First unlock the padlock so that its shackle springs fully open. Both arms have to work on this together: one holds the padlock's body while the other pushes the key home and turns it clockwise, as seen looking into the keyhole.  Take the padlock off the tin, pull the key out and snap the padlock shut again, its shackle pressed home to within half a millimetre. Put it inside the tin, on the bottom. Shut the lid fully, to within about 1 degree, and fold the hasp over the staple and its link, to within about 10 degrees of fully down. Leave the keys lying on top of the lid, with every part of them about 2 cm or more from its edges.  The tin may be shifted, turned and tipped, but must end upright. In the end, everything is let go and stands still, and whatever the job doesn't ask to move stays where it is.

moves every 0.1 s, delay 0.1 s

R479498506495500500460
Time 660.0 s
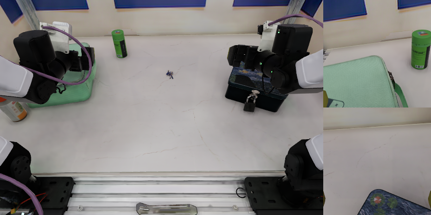C547 R569587389495534594600509502093 L426579392496516599599513502093

R458497513490500499460
R442494519485501499460
R443495521482505498460
R451506517477508497469
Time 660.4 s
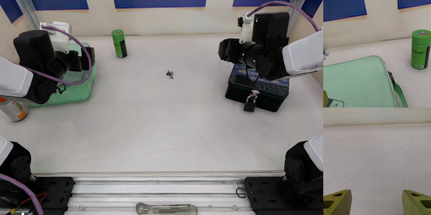C547 R550583395488541590599509509025 L426579392496516599599513502093

R454515514474510496489
R455521511471510495500
R455523509470509494500
R456526507467508493500
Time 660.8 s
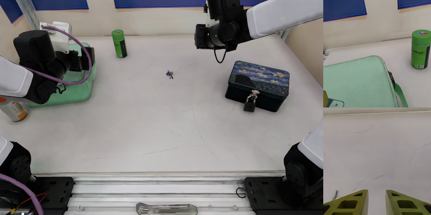C547 R529584404491561579599509505014 L426579392496516599599513502093

R458531504464508493500
R464540499460508492500
R470548492456507490500
R480557483452505490500
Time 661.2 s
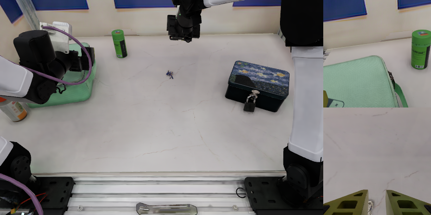C547 R512589414495581558600508498014 L426579392496516599599513502093

R487557477452504491500
R500550466459503491500
R511535459468503492500
R520523455475502491500
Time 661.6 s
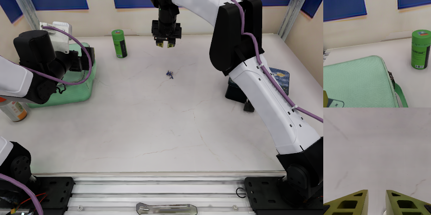C547 R504603416497594533600505495014 L426579392496516599599513502093

R517510465482502493500
R510505479489502496500
R507505486492502497500
R506504488493502498500
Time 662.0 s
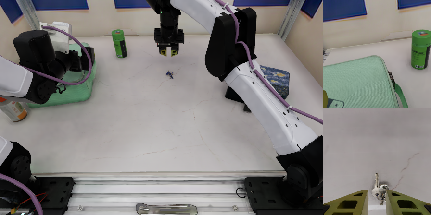C547 R507604410500597523600501494014 L426579392496516599599513502093

R505504491494502498500
R503506493495501498500
R502506496497501498500
R501505499
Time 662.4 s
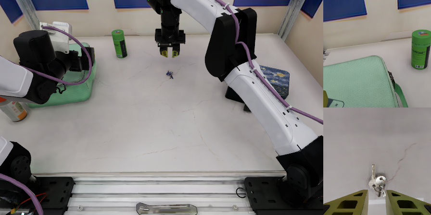C547 R508604407502598519600500493014 L426579392496516599599513502093

hold
R500499502
R499498502
R499498502
R499498502
R500498502
R500498502
R500498502
R500498502
R500498502
R500498502
R500499502
R499498502
R499498502
R499499502
R498508502
R497515503501500500500
R497521503
R497520504
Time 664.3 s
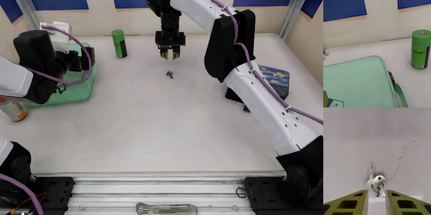C547 R508606407502598518600499493014 L426579392496516599599513502093

R498522503
R497512504
R491489513508500505500
R490481515510500506500
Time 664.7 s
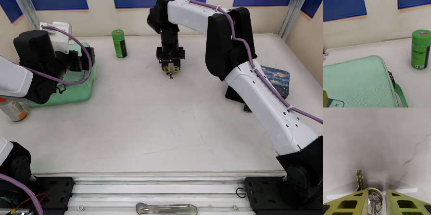C547 R509619406506599512600495493014 L426579392496516599599513502093

R493486509507500504500
R495489506505499503500
R495489506505499503500
R496489505504499502500
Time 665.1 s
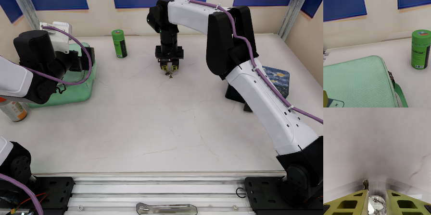C547 R508620407504599515600497493014 L426579392496516599599513502093

R497489503504499502500
R497488503503499502500
R497489502503499502500
R497488503503499501500
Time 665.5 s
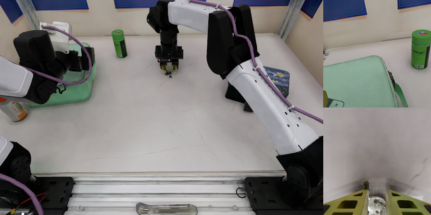C547 R508620408504599515600497493014 L426579392496516599599513502093

R497489502503499501500
R497489502
R498489502
R498490501
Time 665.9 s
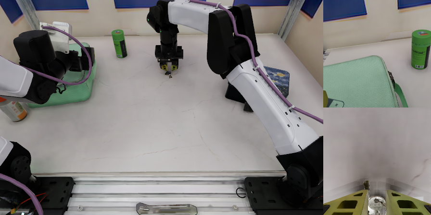C547 R507619408503599517600498493014 L426579392496516599599513502093

R498493500
R499497500
hold
R500502499
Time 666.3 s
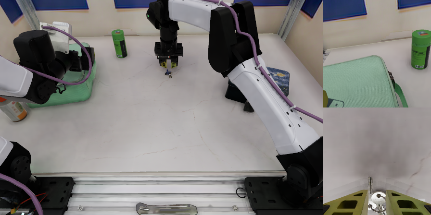C547 R507616408502598518600499493014 L426579392496516599599513502093

R501502499
R501502500
R501502500
R501502499
R501502499
R501502499
R501502499
R501502499
hold
R501502499
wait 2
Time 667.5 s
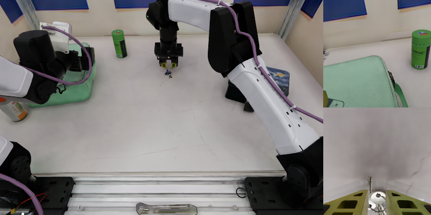C547 R507617408503598518600498494014 L426579392496516599599513502093

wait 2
R497501502500500502500
R494503502500500504500
R494503503500500505500
R493505502500500504500
R493505502500500504500
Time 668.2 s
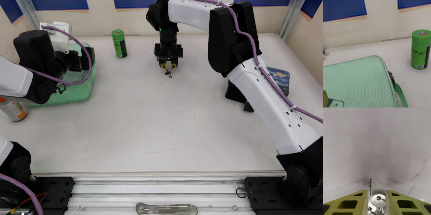C547 R507618408503598518600499494014 L426579392496516599599513502093

R493506502500500505500
R494509501499500504500
R494509501499500504500
R500500500500500500500
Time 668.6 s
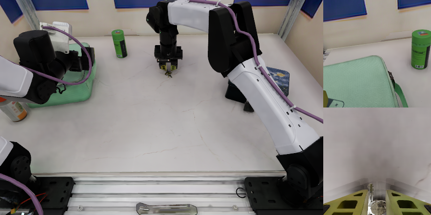C547 R506620409502598519600499494014 L426579392496516599599513502093

R500500500
hold
hold
R500500499500500500486
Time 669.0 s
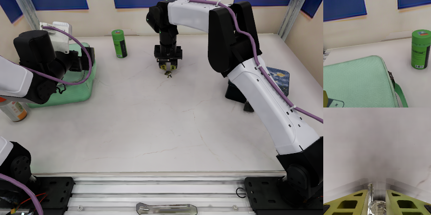C547 R506620409502598519600499493014 L426579392496516599599513502093

R500500500500500500486
hold
hold
hold
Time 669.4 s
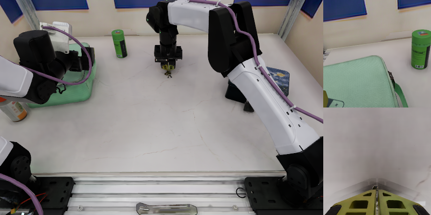C547 R506620409502598519600499493000 L426579392496516599599513502093

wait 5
R500500500500500500514
R500500500500500500514
R500500500500500500511
hold
hold
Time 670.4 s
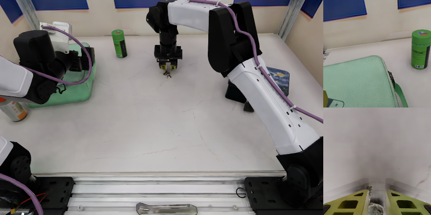C547 R506620409502598519600499493013 L426579392496516599599513502093

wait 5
R499499499
R498497499
R497497499499505500500
R496496500498509500500
R495501498497513500500
R500518490493514497500
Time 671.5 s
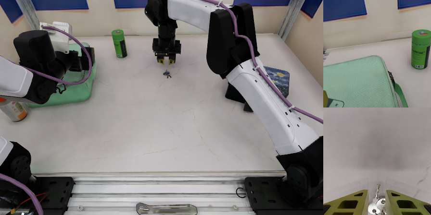C547 R502611414497596527599506490013 L426579392496516599599513502093

R507531482489512494500
R509530484490509494500
R508523489492506495500
R506517493494505496500
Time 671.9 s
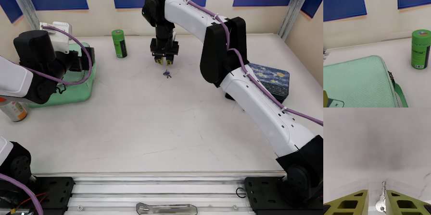C547 R503615410501598521599503483013 L426579392496516599599513502093

R505517495495504496500
R505517496495504496500
R504516496496503497500
R503512497496502497500
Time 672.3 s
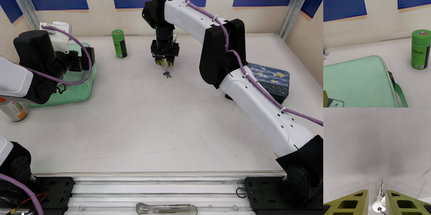C547 R504618409503598519598501481013 L426579392496516599599513502093

R501504499
hold
R499498501
R500498501
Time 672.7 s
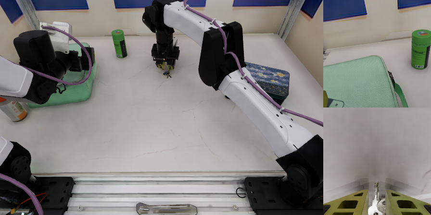C547 R504619409504598518598500479013 L426579392496516599599513502093

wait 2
R500502501500500500500
R500505501
R500507501
R500510501
R500512501
R499513501
R499513502
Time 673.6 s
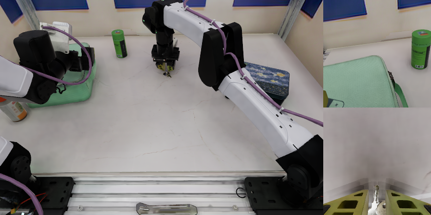C547 R505620408505598517598499479013 L426579392496516599599513502093

R500516501
R500500500
R500500500
hold
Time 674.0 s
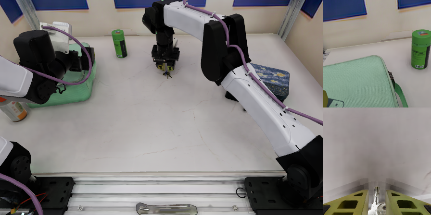C547 R504620409504598518598500479013 L426579392496516599599513502093

hold
R500501500499500500486
R500501500500500500486
R500501499499500500495
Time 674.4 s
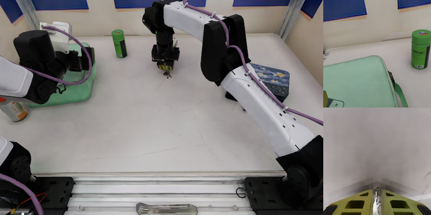C547 R504619409504598518598500479004 L426579392496516599599513502093

R502503497
hold
hold
hold
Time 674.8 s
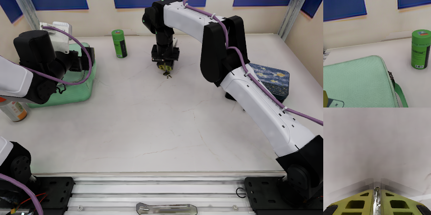C547 R504620409504598518598499479004 L426579392496516599599513502093

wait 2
R501486494506501498496 L518496489500507500460
R502472490512503497496 L536492478500513499460
R501459485522505495496 L552489469500519499461
R492448493534506497496 L557486468500523499481
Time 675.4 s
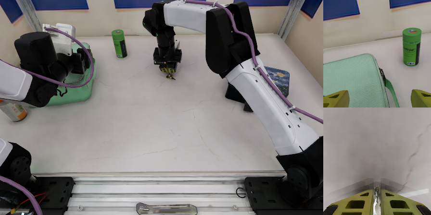C547 R509619398515597517597488478004 L437576385509515598599513490040

R487440502538510500496 L557493470499524499490
R486434508537514503496 L557502471497525499500
R490441510528523505496 L558509473496527500500
R498452504517531505496 L558510475497528500500
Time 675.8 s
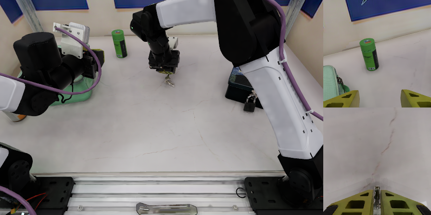C547 R505607394521590538593493465004 L455576377533516593593511465035

R502462496507534507496 L556510479498528499500
R505473487498533508496 L556513482499529499500
R511494475489531508496 L555516487500529499500
R511505468483528510496 L555512491503530497500
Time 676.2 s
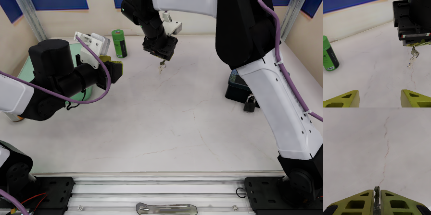C547 R504597394523591535581503441004 L468584372553523581582508444035

R508508465480528514496 L555508497506531495500
R504505465481527517496 L555502503509531493500
R504504466481528518496 L555500507511532491500
R504503465481528519496 L552501508511532491500
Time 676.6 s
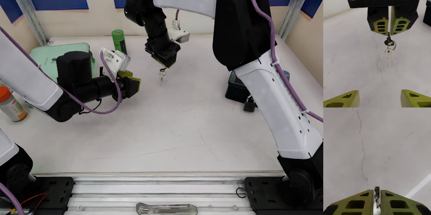C547 R505602383517598513564499423004 L483597371573527562564503423035

R502495473487521515496 L538493505511524492500
R498483485494513512496 L523484500511516494500
R494477496500507510496 L511479498510509495500
R496478498502504508496 L506482500508506496500
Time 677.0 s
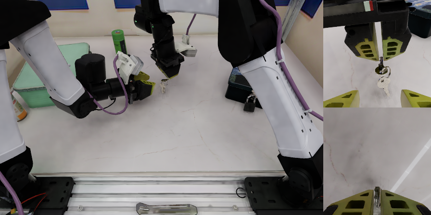C547 R505605377510599499551493414004 L492599371584521549550503413035

R498479499502503506496 L505485502507504497500
R498480500502502506496 L504487503506503498500
R498482502502502505496 L503490503505502498500
R500489502502501503496 L501494502503501499500
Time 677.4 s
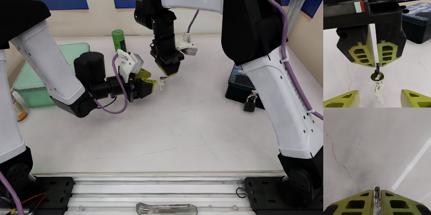C547 R505601376506600500549497413004 L493596371586517547547505412035

R500496501 L500497501
hold
hold
hold
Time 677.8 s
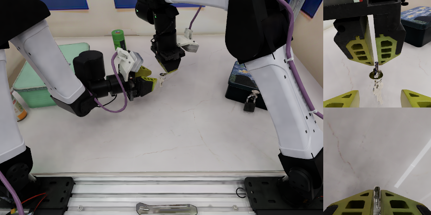C547 R505600377505600500549498413004 L493595371587516547546507412035

hold
hold
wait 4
L505503504
L510505508
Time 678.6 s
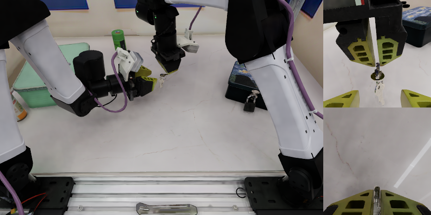C547 R505600376505600500549498413004 L494594372587515547547507412035

L509506507
L508511506
L509513504497499501500
L511513504497499501500
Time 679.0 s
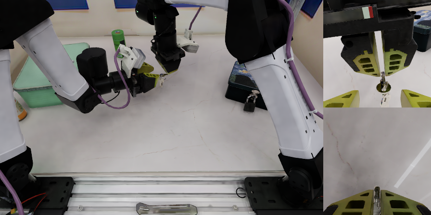C547 R505600377505600500549498413004 L496593375587513547546508412035

L508512503497499501500
L506510503497499501500
L506509504497498501500
L508511504497498501500
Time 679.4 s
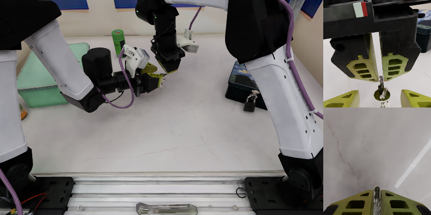C547 R505600377505600500549498413004 L499594376588513546546509411035

L509513503496498502500
L507514502496499502500
L504512502496498502500
L502512501496498502500
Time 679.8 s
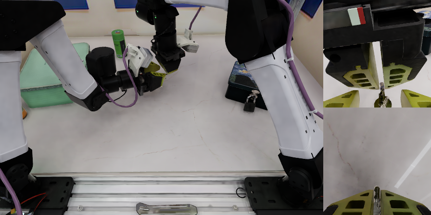C547 R505600377505600501549498413004 L500594377588513546546509411035

L502511500496499502500
L502511500496499501500
L502511500496499501500
L501510499496499501500
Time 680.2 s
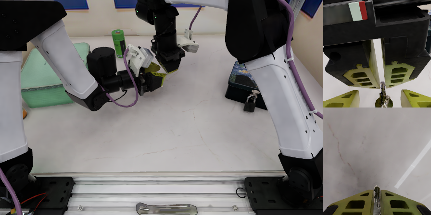C547 R505600377505600501548498413004 L501595377587514547546509412035

L500507499497499501500
L500504500
L499503500
L500502499
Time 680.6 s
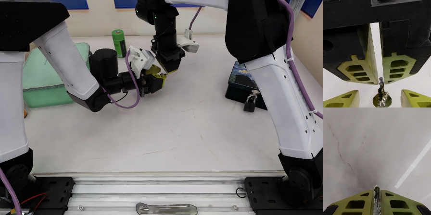C547 R505600377505600501548498413004 L501597377587516547547507412035

hold
hold
hold
L500502499
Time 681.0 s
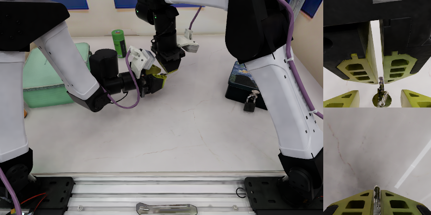C547 R505600377505600501548498413004 L501597377587516547547507412035

L501503498499501501500
L501503498
L501501499
hold
hold
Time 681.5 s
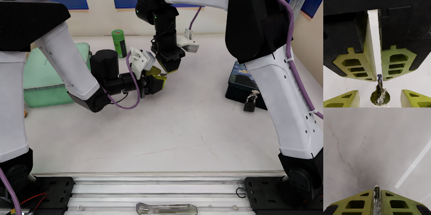C547 R505600377505600501548498413004 L501598377587517547547506412035

L500499500500501500465
L500499500500501500465
L500498500500500500485
L500498500500500500485
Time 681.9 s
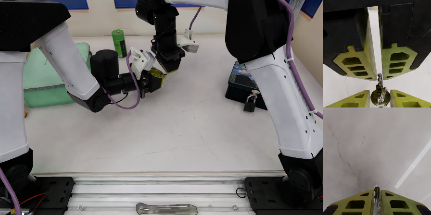C547 R505600377505600501549498413005 L501598377587517547547506412016

L500499500500500500486
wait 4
R500500500499500500516
R500500500499500500516
R500500500500500500512
L501496500
L501495501
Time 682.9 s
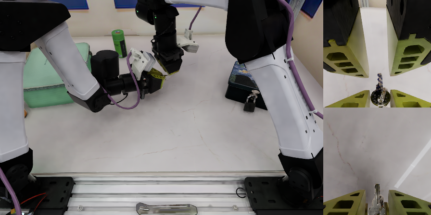C547 R505600377505600501549498413019 L501599377586519547547505412016

L501495501
L501495501
L501495501
L501495501
L501495501
L501495501
L500495500
L500496500
L500496500
L500496500
L500496500
L500497500
L500498500
